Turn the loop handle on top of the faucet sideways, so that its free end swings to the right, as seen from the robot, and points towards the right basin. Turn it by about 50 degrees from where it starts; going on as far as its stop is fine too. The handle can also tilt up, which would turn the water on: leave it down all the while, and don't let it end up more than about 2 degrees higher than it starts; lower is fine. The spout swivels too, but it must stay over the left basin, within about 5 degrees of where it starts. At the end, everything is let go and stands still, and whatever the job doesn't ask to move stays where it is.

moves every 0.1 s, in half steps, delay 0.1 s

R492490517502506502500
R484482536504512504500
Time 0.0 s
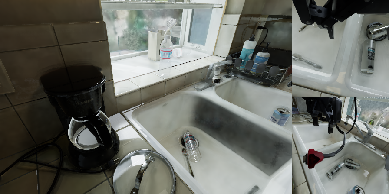C532 R635567347504600500434503425087e689482243

R468464572509522505500
R456450604511532509500
R443442632513538511500
R435440649513544511500
R428442658513546511500
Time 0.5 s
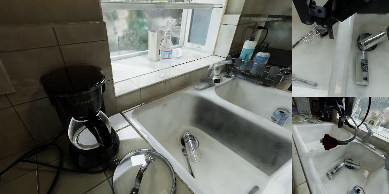C532 R630560360500600508423505436087e685478249

R425444662513548511500
R423448666513548511500
R423450668514548512500
R426456660514544512500
R431460651512542513500
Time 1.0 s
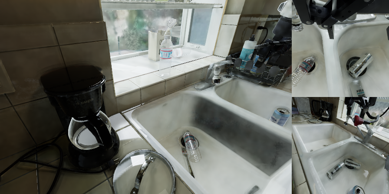C532 R618550387497598519408505461087e673472266

R439468630509536511500
R447474613509532509500
R458480590507524507500
R468482570507518505500
R478486551504512504500
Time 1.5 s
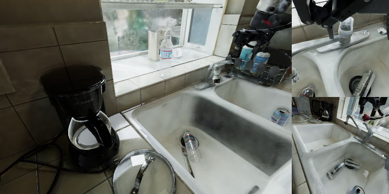C532 R609545407496597525402501479087e664472282

R486488538504510504500
R491490525504506502500
R494492517504504502500
R496492515
R495492513
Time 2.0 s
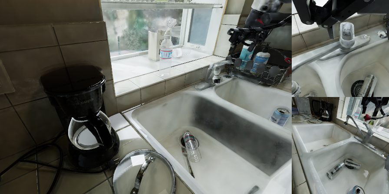C532 R608544411496596526401500483087e662472285

R495494513
R497496510
R499498508
R500500504
hold
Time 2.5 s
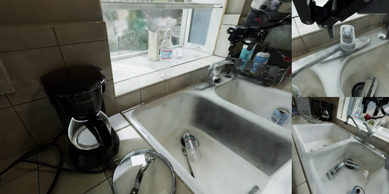C532 R607544412495596527401500484087e661472286

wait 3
R499518506
R495536513500502500500
R491568523
R491592527498504498500
R493598527
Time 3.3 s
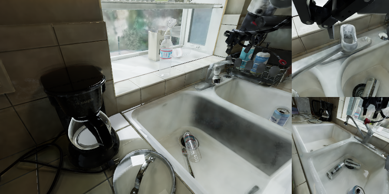C532 R606548415495596528401500485087e660473289

R495594525498504500500
R506570519500500500500
R518550514
R529528509500490500500
R537514506500480500500
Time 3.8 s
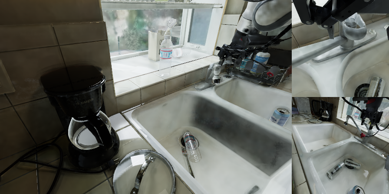C532 R605563420496596527401500486087e657475296

R545506507500466500500
R549504508500456502500
R550504512498446504500
R555504520498440504500
R555504526498436504500
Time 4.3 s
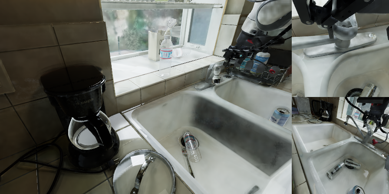C532 R612564424492596526406501465088e658475298

R550504532498432502500
R541504537498432502500
R533504540498434502500
R527504539496440502500
R523504538496444502500
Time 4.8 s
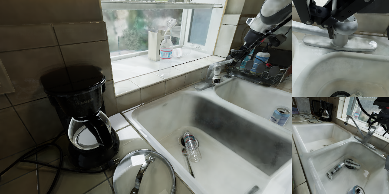C532 R621564431482596522427502432088e659477302

R516502532496454502500
R509502527496462502500
R504500518496472502500
R501498512496480502500
R499498506496486504500
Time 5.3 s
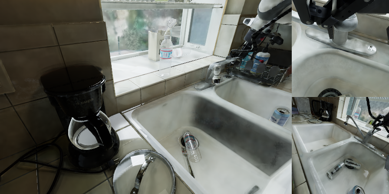C532 R624565436479596517444502417088e658479308

R496498502496490504500
R496498500496494504500
R496498498496494504500
R496496498499494506500
R498496498498496504500
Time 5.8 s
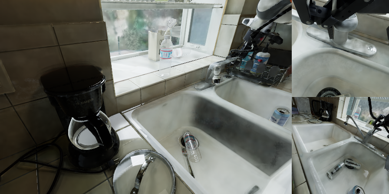C532 R624565437478596515447501415088e658480310

R498496498
R498496498
R498496498
hold
hold
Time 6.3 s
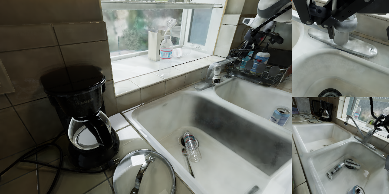C532 R624565437477596514449500414088e658480310

hold
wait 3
R497502490
R494502483
R495494476
R496486468
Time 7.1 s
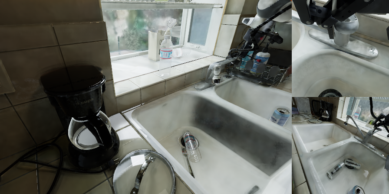C532 R623565437477596514449500414088e658480310

R506460463
R515436460
R524420461
R528412464
R527426471
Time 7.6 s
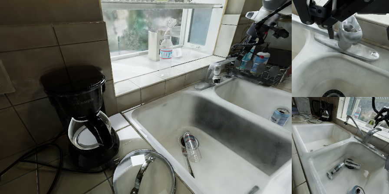C532 R624557433475596514450500413088e659478306

R522444479
R518468486
R515484490
R513494494500504496500
R511498495500504496500
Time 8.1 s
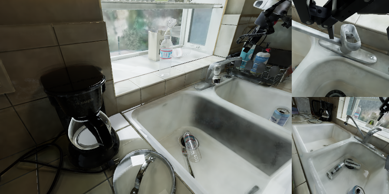C532 R626547430474596514450499413088e661476302

R511498495500504496500
R511498495500504496500
R511498495500504496500
R511498495500504496500
R509498495
R505498495
R502500496
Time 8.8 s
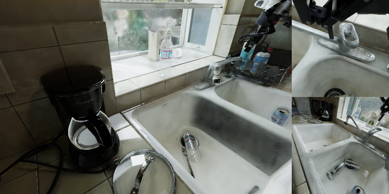C532 R627547430476596514449500414088e661476302

R498500496
R498502496
R498502498
R500504498
hold
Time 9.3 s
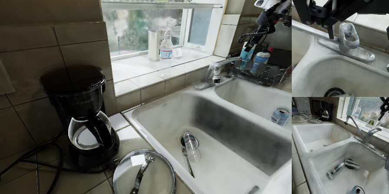C532 R627547430476596514448500414088e661476301

hold
hold
hold
hold
hold
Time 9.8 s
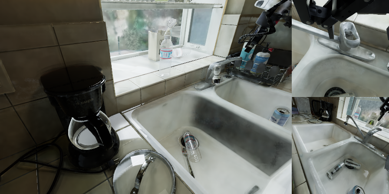C532 R627547430476596514448500414088e661476301

hold
hold
hold
hold
hold
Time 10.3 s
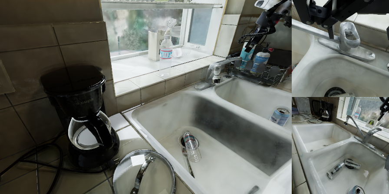C532 R627547430476596514448500414088e661476301

hold
hold
hold
hold
hold
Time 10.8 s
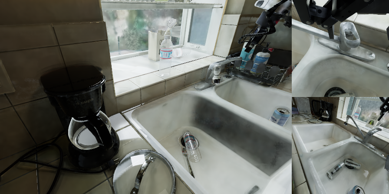C532 R627547430476596514448500414088e661476301

done
